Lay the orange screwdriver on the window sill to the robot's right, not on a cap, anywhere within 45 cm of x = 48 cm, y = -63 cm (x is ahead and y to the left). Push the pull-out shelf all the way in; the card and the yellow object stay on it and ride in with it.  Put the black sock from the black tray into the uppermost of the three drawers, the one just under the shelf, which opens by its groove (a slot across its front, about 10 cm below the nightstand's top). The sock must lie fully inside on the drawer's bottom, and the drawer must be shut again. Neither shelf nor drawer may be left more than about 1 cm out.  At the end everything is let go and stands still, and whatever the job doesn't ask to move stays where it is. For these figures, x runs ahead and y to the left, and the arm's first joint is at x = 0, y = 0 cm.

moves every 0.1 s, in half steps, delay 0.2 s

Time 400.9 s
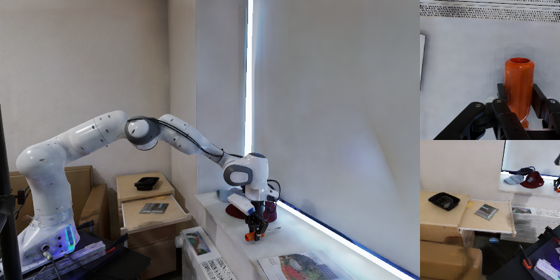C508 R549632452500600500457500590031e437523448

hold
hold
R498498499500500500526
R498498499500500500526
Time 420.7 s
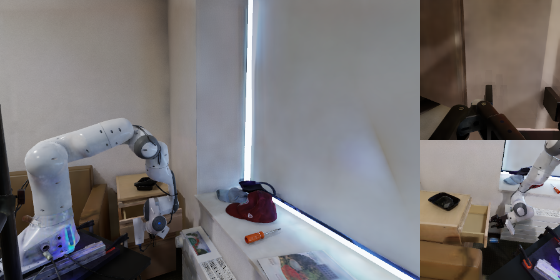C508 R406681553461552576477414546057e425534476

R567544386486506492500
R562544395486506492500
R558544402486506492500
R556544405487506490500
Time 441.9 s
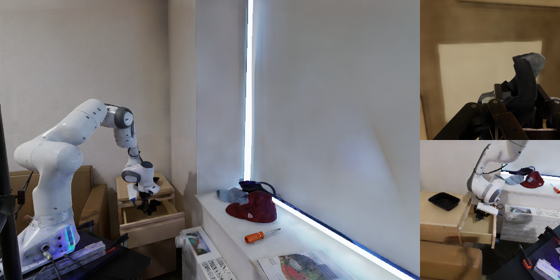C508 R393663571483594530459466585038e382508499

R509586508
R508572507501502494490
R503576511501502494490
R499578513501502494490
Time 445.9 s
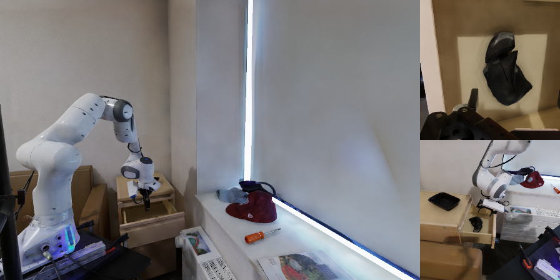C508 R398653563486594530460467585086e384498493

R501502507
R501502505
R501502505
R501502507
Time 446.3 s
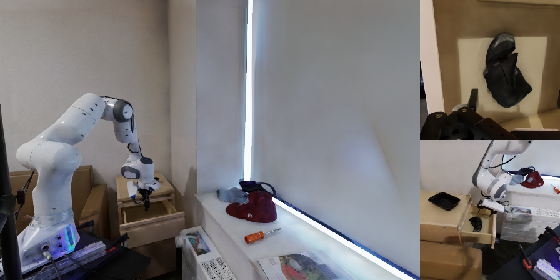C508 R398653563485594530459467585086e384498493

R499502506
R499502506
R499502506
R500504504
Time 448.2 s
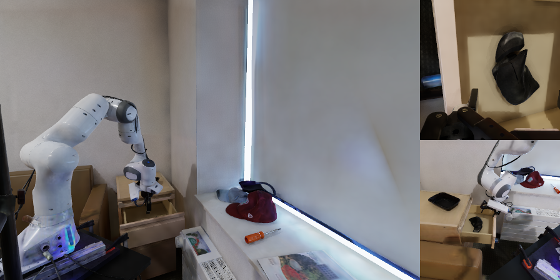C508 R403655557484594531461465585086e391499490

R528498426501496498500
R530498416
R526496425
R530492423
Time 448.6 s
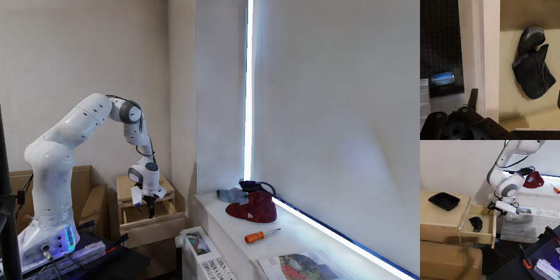C508 R410657547484593532461464585086e399499485

R530490423504496500500
R531490417506496501500
R524486429506498501500
R525508436508498502500
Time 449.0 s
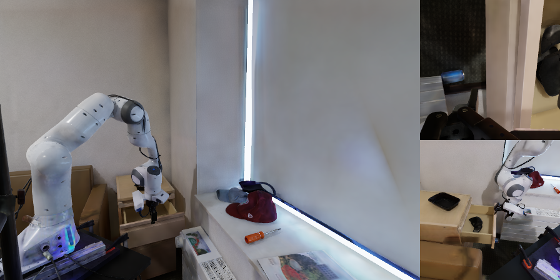C508 R416659536485594531460465585086e404499481

R520528445508498502500
R516538452508496502500
R506562469509496505500
R500580491510498503500
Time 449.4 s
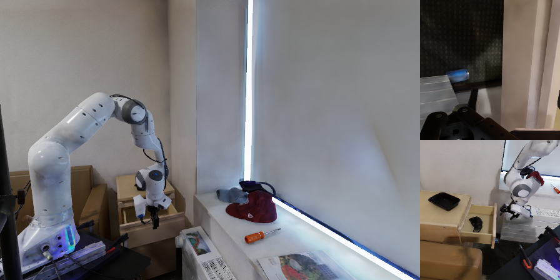C508 R421662527484593534461462584086e409499478

R499584506510498503500
R495586520511498501500
R493582528511498501500
R493560537509500500500
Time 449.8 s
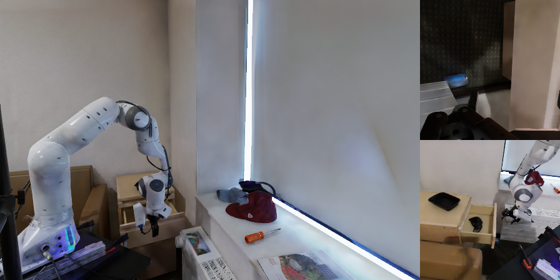C508 R420671525481591538462458582086e413506479

R491540543505500499500
R488520549505498499500
R484506553504498498500
R479500557505498499500
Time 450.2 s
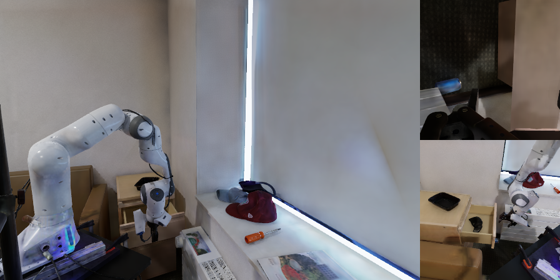C508 R418680529479588541463453580086e415515481

R476500558
R467500571504502500500
R459500587506502501500
R455500594506502501500
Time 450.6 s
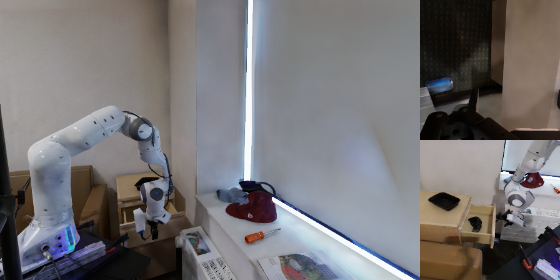C508 R416680536478588543461452579086e413517484

R451500601506502501500
R450500603
R450500603503502502500
R450500603503502502500
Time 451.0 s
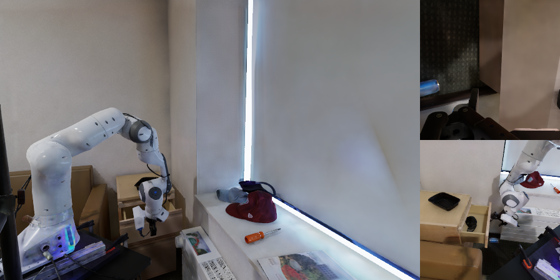C508 R410681547477586546462449577086e410520488

R450500605504502500500
R450500603504500500500
R450500603504500500500
R450500605504500500500
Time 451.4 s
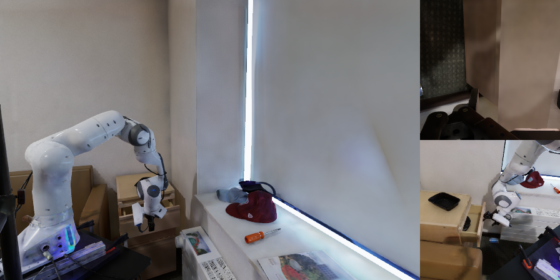C508 R404681560476584548463446576086e406524493

R453500598
R456500593502500501500
R461500584
R471500564
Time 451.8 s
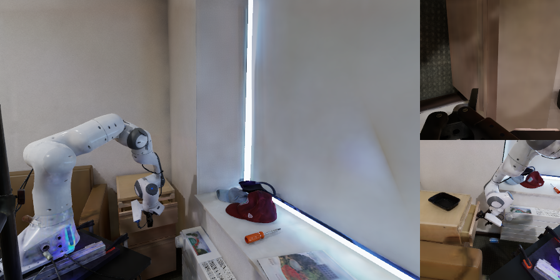C508 R398681573475583550464444574086e401528497

R475500555501502498500
R478500547
R480500544
R482500540
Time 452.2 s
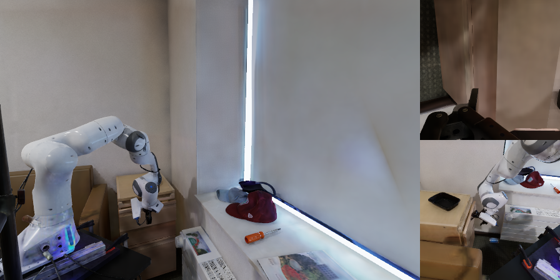C508 R394681581474582551465443574086e398532499

R484500537
R485500535
R483500534
R484498532
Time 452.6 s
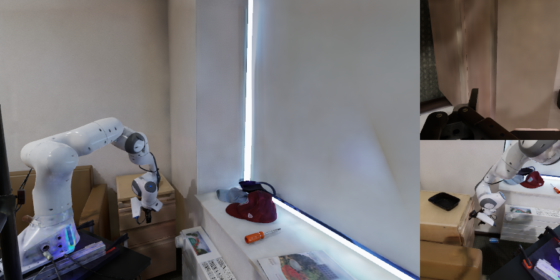C508 R392682585474582551465443574086e396534500

R484498532
R486498529
R488496525
R486494524
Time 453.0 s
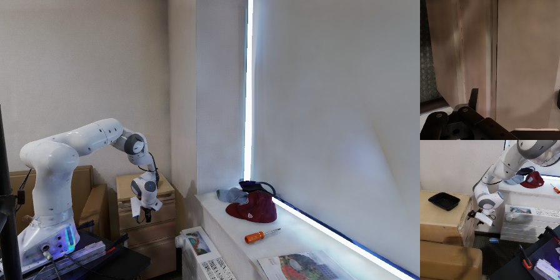C508 R391682587475582551465443574086e395535501

R487492523
R487492523
R487492523
R487492523
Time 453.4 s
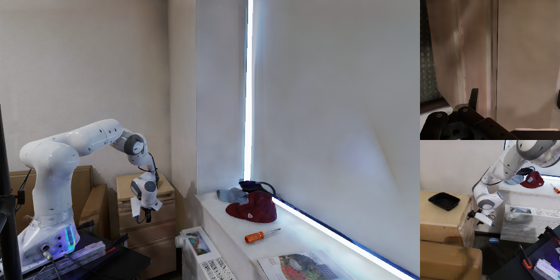C508 R391683588475582551465443575086e394536501

R487490523
R488490521
R488490521
R488490521
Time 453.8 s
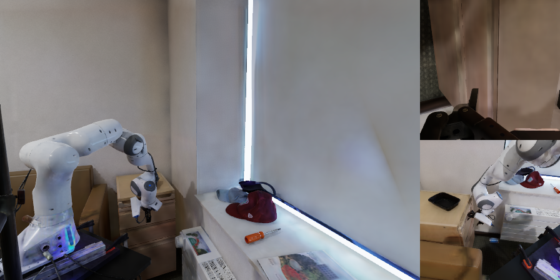C508 R391683588476583550465444575086e394536502

R488490521
R495486504
R502484488
R515480462
R528476435
R535476419
R543454396
R546432379
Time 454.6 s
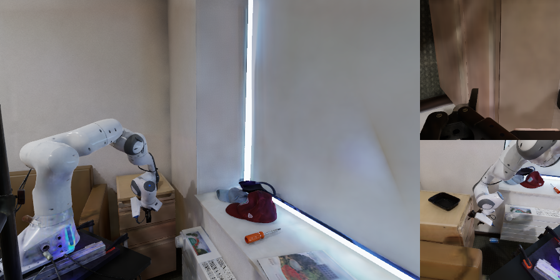C508 R393683586477583551465444575086e395534501

R534392395
R521358415
R503346437
R489346450502494501500
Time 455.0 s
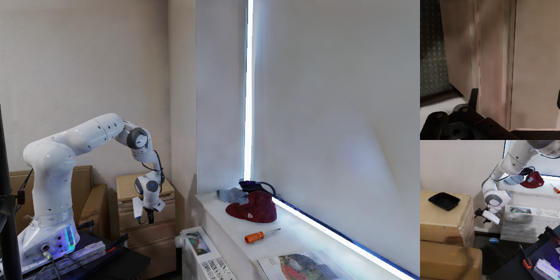C508 R401676576477582552466443575086e401525496

R481380452499494502500
R483412449498496503500
R486452448495496504500
R491478451495498504500
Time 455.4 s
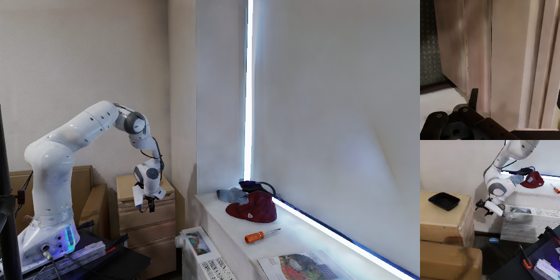C508 R402656575478582553464442573086e400509490

R494492455
R495496460
R497494464
R498492467
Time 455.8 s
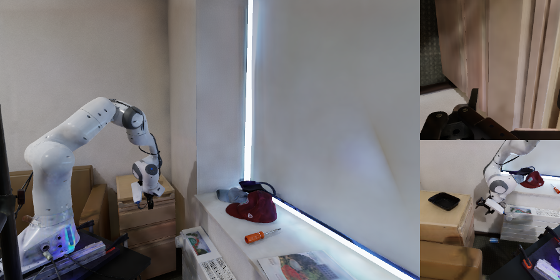C508 R400652573477582552464443574086e399504489

R500492472
R499492481
R499492490
R498496496
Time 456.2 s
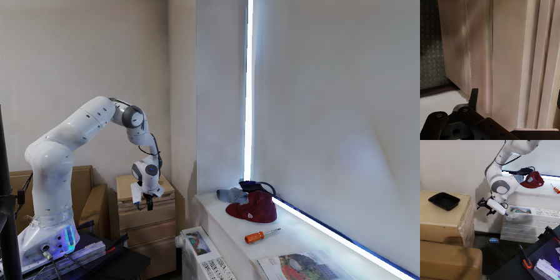C508 R400652569476582551465443574086e400503487

hold
R498502503
R500504504
R500504504
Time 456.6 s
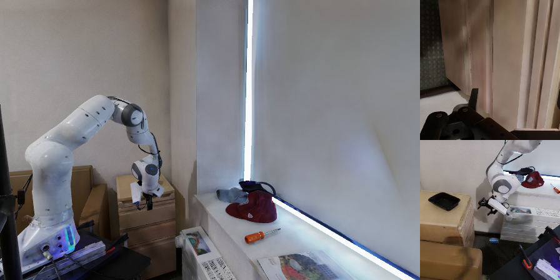C508 R400651568475582552465443574086e400501486

R500504504
R500504504
R501504503
R502504504
R503504502
R505504503
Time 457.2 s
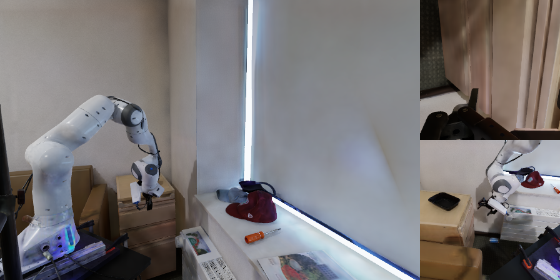C508 R400651568475582551464443574086e399501486

R505504503
R503504502
R504504500
R503506499
R502506501
R500504500
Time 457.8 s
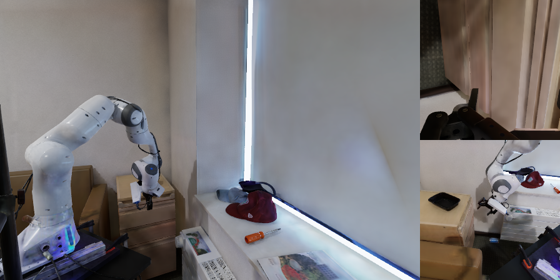C508 R400651569475582552465443574086e399501487

hold
hold
hold
hold
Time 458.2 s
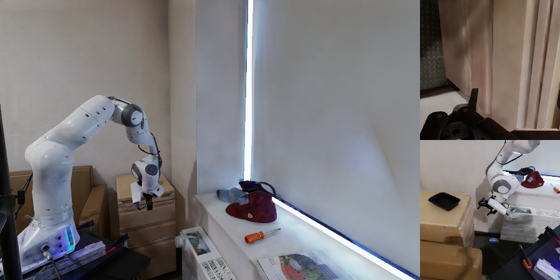C508 R400652569475582551465443574086e399501487

hold
hold
hold
hold
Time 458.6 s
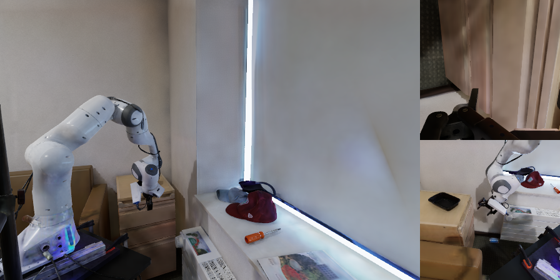C508 R400652569475582551465443574086e399501487

hold
hold
hold
hold
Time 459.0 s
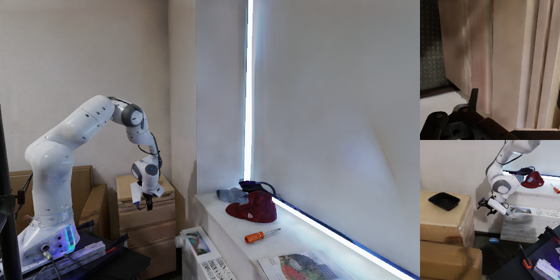C508 R400652569475582551465443574086e399501487

hold
hold
hold
hold
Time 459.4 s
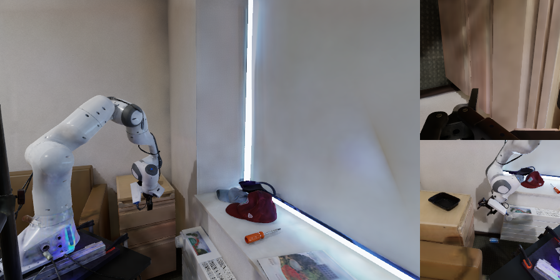C508 R400652569475582551465443574086e399501487

done
